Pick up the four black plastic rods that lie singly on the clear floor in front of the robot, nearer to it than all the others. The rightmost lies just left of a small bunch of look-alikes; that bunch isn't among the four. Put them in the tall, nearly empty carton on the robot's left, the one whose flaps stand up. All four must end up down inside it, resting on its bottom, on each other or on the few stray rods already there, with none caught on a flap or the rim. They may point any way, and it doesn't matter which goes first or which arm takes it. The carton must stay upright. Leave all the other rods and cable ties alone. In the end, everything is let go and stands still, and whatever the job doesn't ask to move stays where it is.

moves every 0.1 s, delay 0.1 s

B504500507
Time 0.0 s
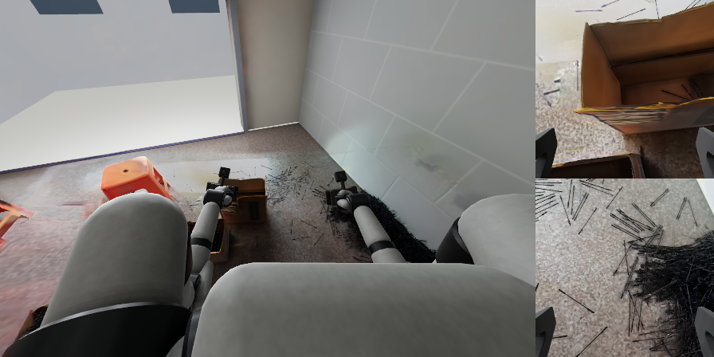C545 R582660381512568573598481502089e573604265 L446656385489566574598521495089e453604267

L499498501 B507500512
L499498501 B510501516
L499498501 B512501518
L499498501 B513501518
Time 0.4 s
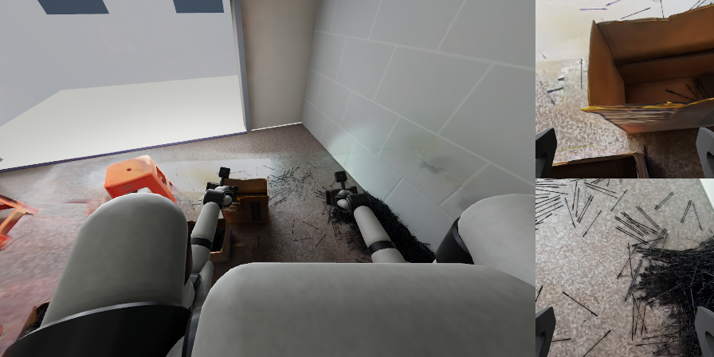C545 R587657383511568573598481503089e579601267 L450653385488566574598521497089e459600268

B513502518
B513502519
B513502519
B513502519
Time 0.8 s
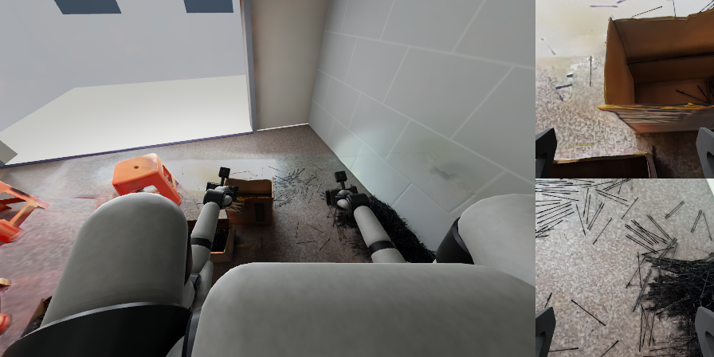C545 R583661384510568573598481504089e576605268 L446656385488566574598521497089e456604268

B513502519
B513503518
B513503518
B513503518
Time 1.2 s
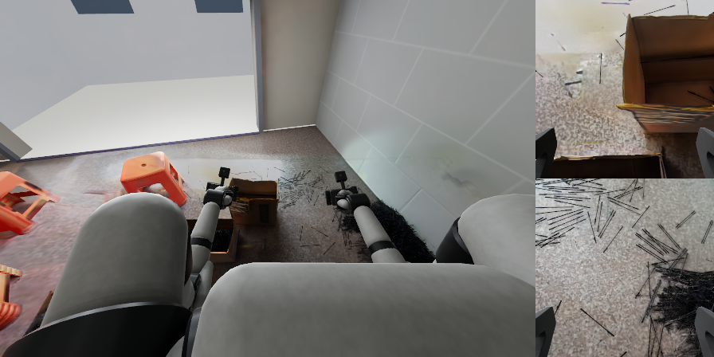C546 R583659378510568573598481504089e575603262 L446655380488566574598521497089e455602262

B513502519
B513502519
B513502519
B513502518
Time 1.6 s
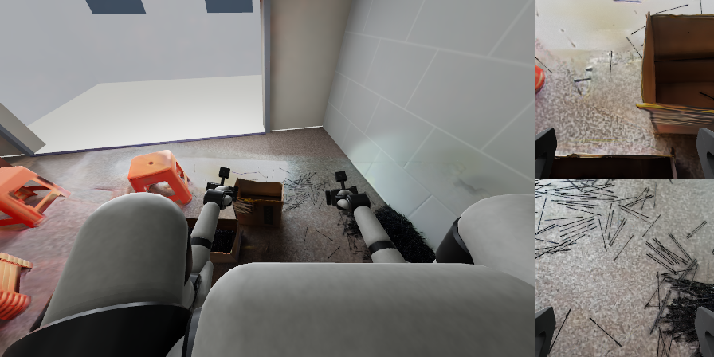C545 R583660384511568573598481503089e575604267 L446655386488566574598521497089e455603268

B514502518
B514502518
B514502518
B513502519
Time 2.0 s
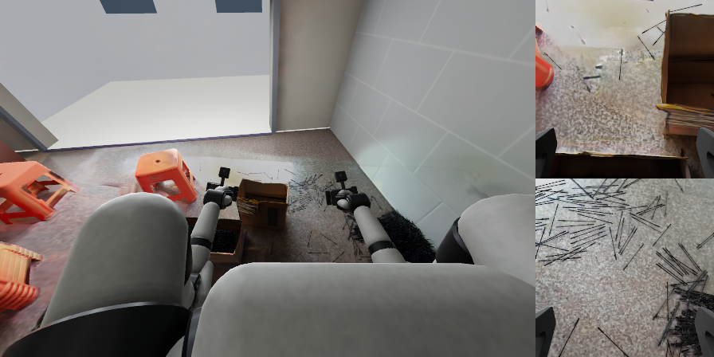C545 R581661383511568573598481503089e573605266 L445656385489566574598521496089e453604268

B513503519
B513503519
B513503519
B513502518
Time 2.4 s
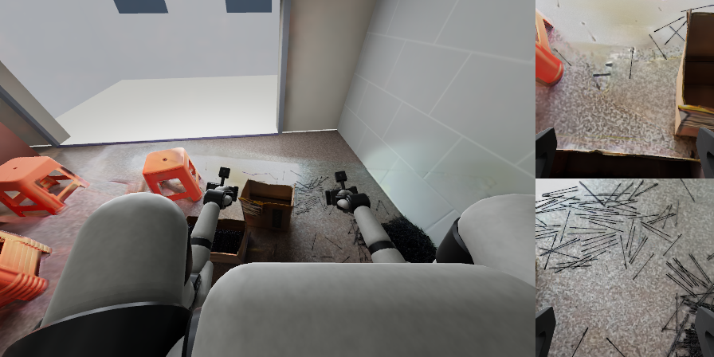C545 R581660385511568573598481504089e573604269 L444656387488566574598521497089e453604269

B513502518
B513502518
B513502518
B514502519
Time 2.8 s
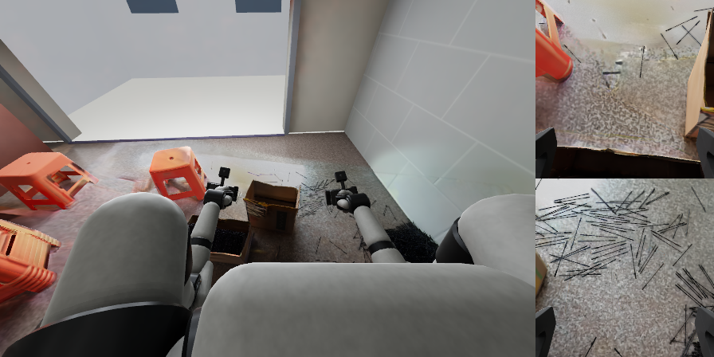C545 R577659386511568573598481503089e569604270 L440655389489566574598521496089e449603271

B514502519
B514502519
B513502518
B513502518
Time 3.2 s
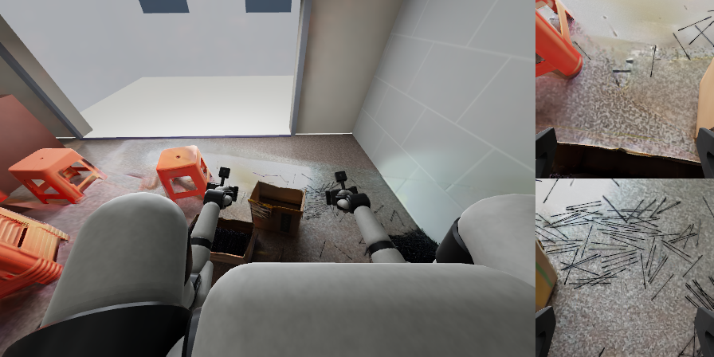C545 R583659385511568573598481503089e575603268 L446655387489566574598521497089e455602269

B513502518
B513502519
B514502519
B514502519
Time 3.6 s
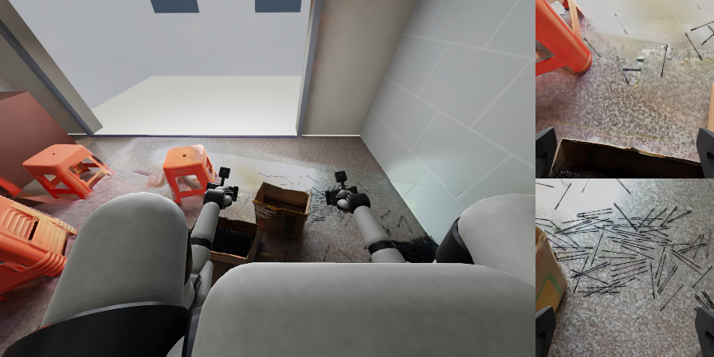C545 R582660383511568573598481503089e574604267 L446655386489566574598521496089e454603268

B514502518
B513502518
B513502518
B513502519
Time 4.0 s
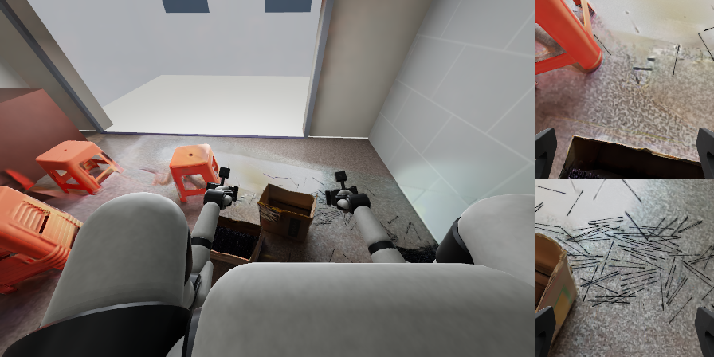C545 R583661385511568573598481503089e575605269 L447656387489566574598521497089e455604270

B513502519
B514502519
B514502519
B514502518
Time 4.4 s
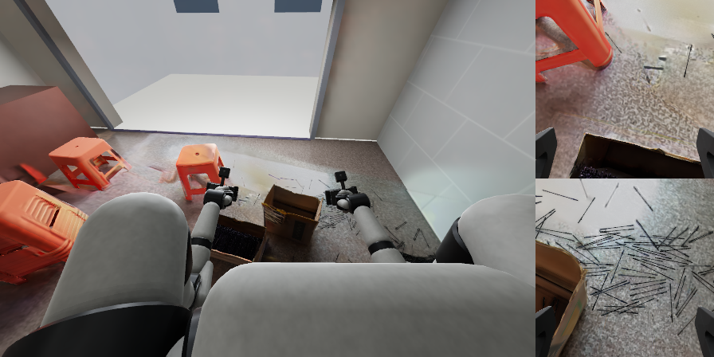C545 R586660382511568573598481503089e578605265 L450656384489566574598521496089e458604267

B513502518
B513502518
B513502518
B513502519
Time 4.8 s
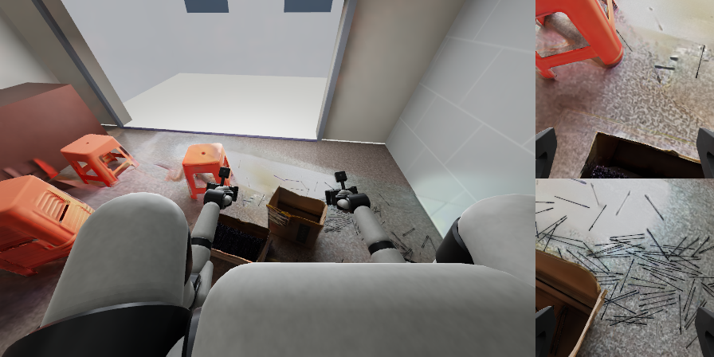C545 R583660382511568573598481502089e574604266 L447656385489566574598521496089e454603267

B514502519
B514501519
B514501518
B513501518
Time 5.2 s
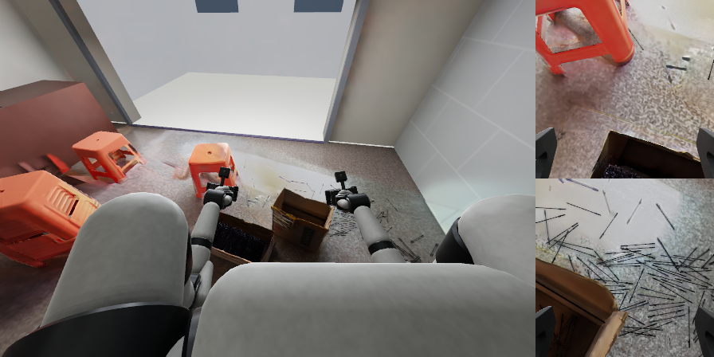C545 R585656384511568573598481503089e577601268 L448652386488566574598521497089e457600268

B513502518
B513502519
B514502519
B514502519
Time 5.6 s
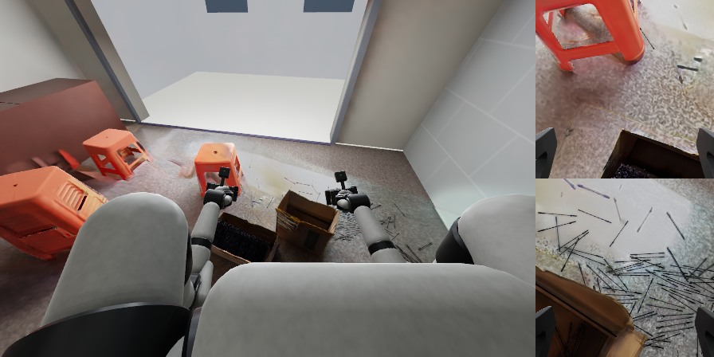C545 R582659385511568573598481503089e574603268 L446654387489566574598521496089e454602270

B514502519
B513502518
B513502518
B513501518
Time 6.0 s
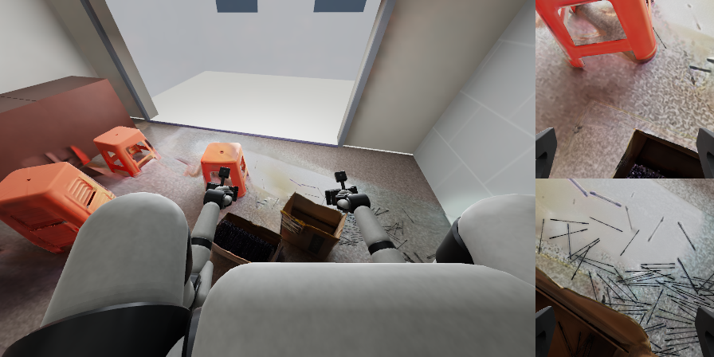C545 R580659383511568573598481502089e571604267 L443655386489566574598521496089e451603269

B514501518
B514501519
B514502519
B514502518
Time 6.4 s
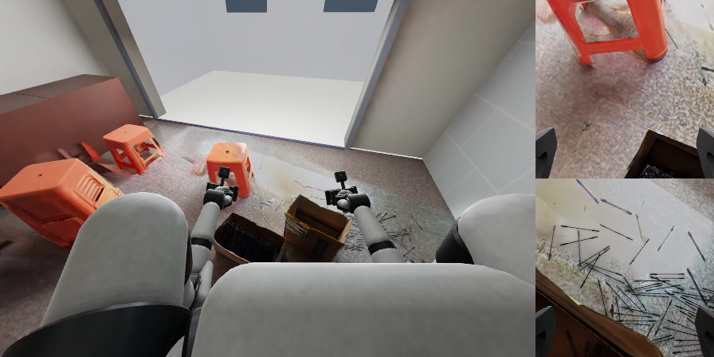C545 R585659383511568573598481503089e576603267 L448654386489566574598521496089e456602268

B513502518
B513502518
B513501519
B514501519
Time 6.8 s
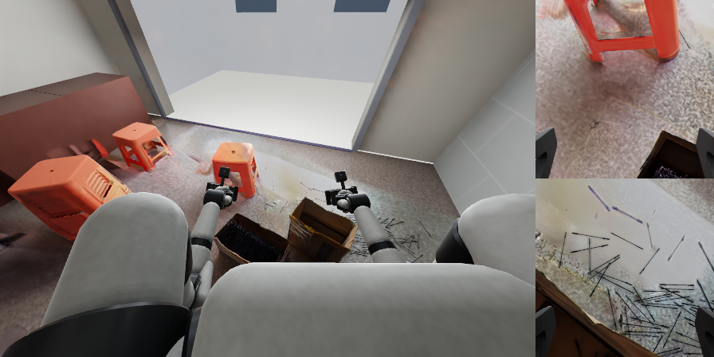C545 R585660383511568573598481503089e577604267 L449656386489566574598521496089e456604268

B514501519
B514502519
B514502518
B513502518
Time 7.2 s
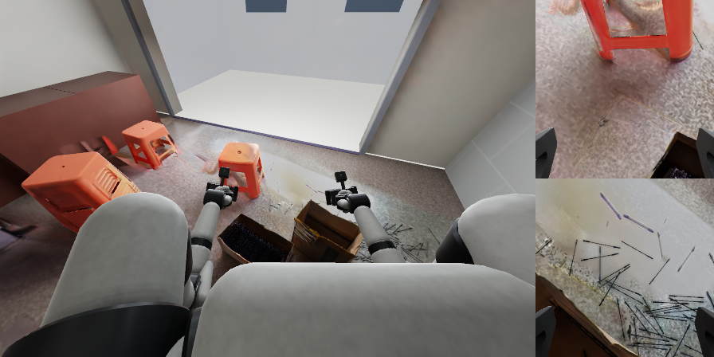C545 R584661383511568573598481503089e576605267 L447656385488566574598521497089e456604268

B510501513
B507500507
hold
hold
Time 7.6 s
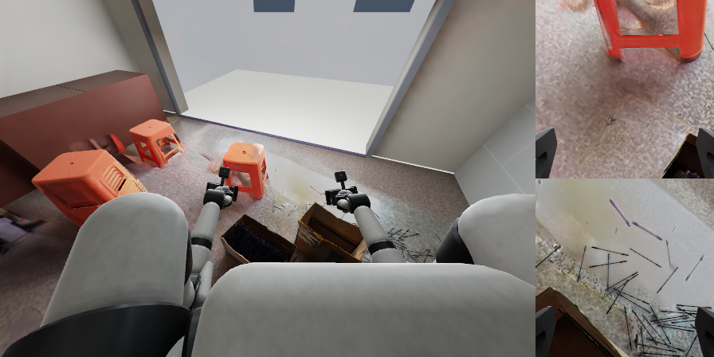C545 R586659382512568573598481502089e577604266 L450655386489566574598521496089e457603268

hold
hold
R514501493495503503500
R527501487490506505500
R529499488491506505500
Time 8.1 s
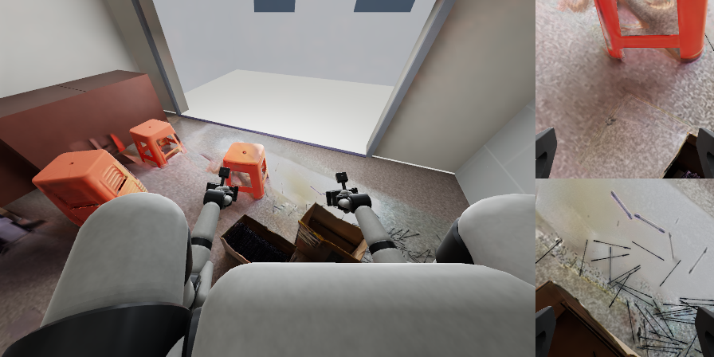C545 R589661379511572568599484500089e577603266 L450655386489566574598521496089e457603268

R527496490492505505495
R527500486490506507495
R527500487491506505500
R525500486492506505494
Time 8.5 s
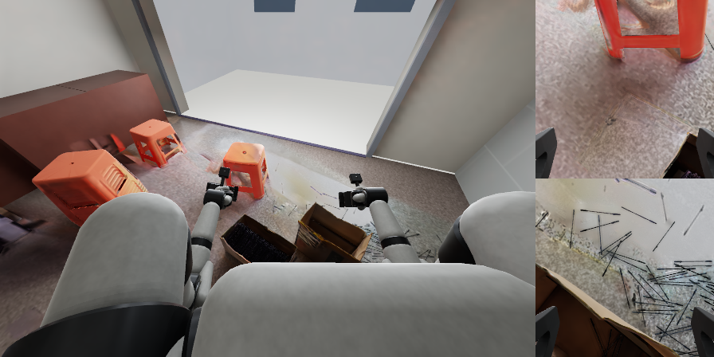C545 R600661374511581557599491493084e581602267 L450655386489566574598521496089e457603268

R526505481490507507495
R526506482491507506494
R526506482491506506494
R524506481491507508494
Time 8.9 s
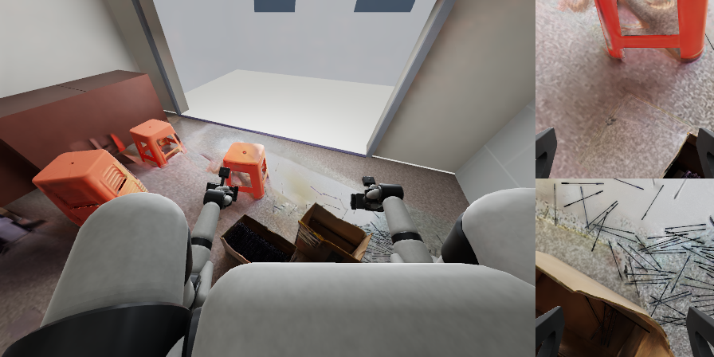C545 R610663367509589545599498485076e584599269 L450655386489566574598521496089e457603268

R526505481492507506494
R524506481493507506494
R522508478492507508494
R524508477492508508494
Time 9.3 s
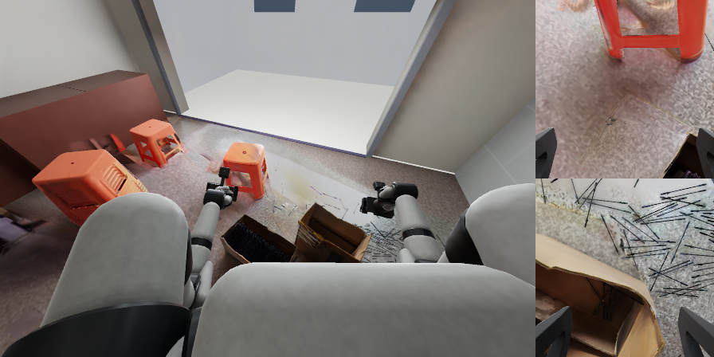C545 R619667359504594534597505475066e588596272 L450655386489566574598521496089e457603268

R524508478493508507494
R522509477494508508494
R523510475494508508494
R523512473494508508494
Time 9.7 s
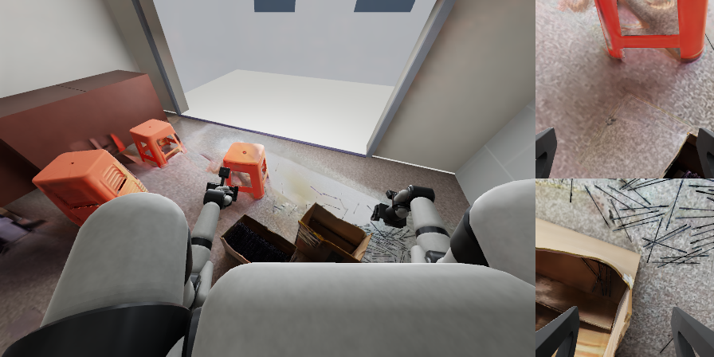C545 R628671349497597524592512464057e592592274 L450655386489566574598521496089e457603268

R522511475495508508494
R522511475496508508494
R516505485498505505500
R515506485498505504494
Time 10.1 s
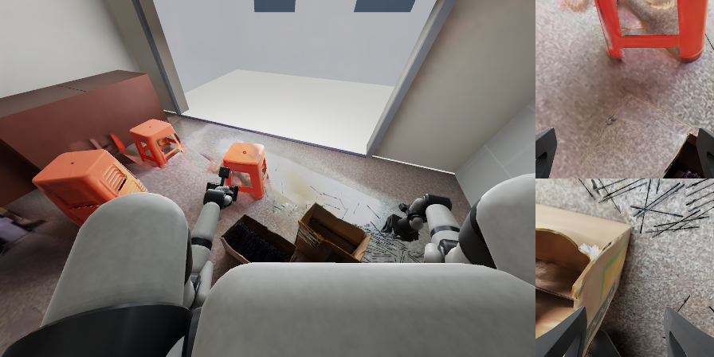C545 R635677337487598517586519453048e597586278 L450655386489566574598521496089e457603268

R516510482498506506494
R517513474497507507494
R520516474498507506494e514520492 L501503500
R518521471497508506494e514524490 L499507498
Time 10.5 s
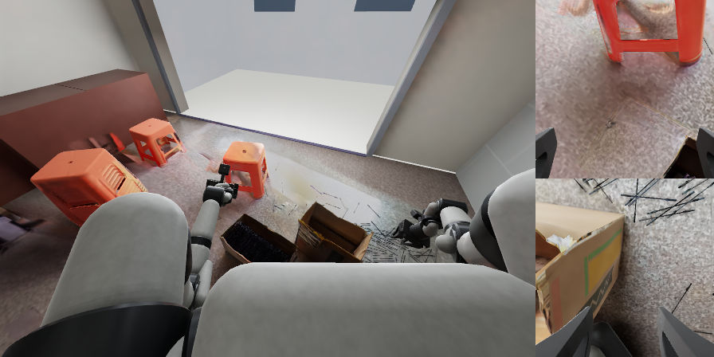C545 R638677331481597517580526446039e598578282 L447651387490565575598521496089e454603268

R512519477497505504494e510516495 L499503499
R510520477498505505500e510516494 L499500500
R512518477500506506500 L499497499
R513515482499505504500 L500495500
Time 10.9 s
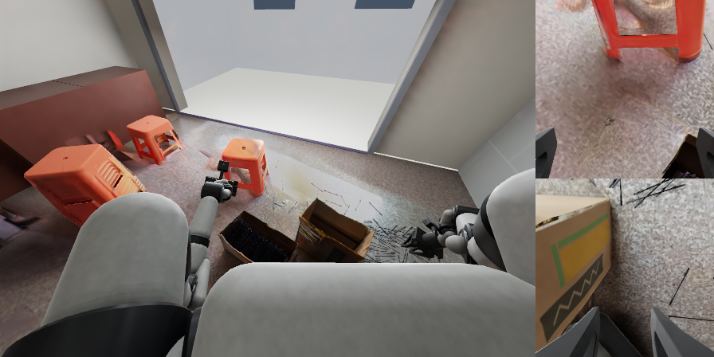C545 R643677325475595517573530438032e601578284 L449647392491566575598521494089e453604274

R513519476498506504500
R511522474500507505500
R510520476499506504500 L500497500
R510521474499506504500 L500496500
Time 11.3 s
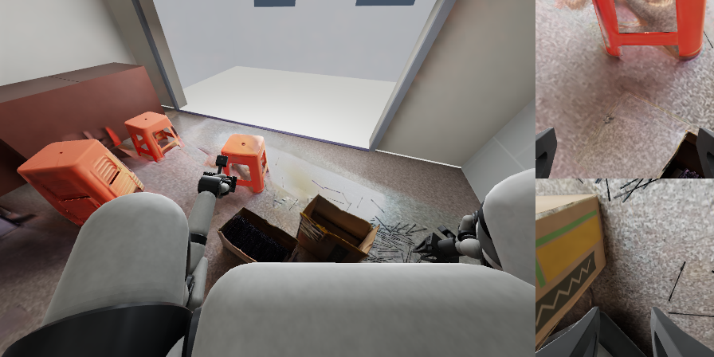C545 R647674314471594517568533434032e604576278 L447639385489566574598520496089e451603267

R510522475501506505500 L500494501
R510518478501505504500 L501495501
R509522473500506504500
R508523474501507505500 L501499498
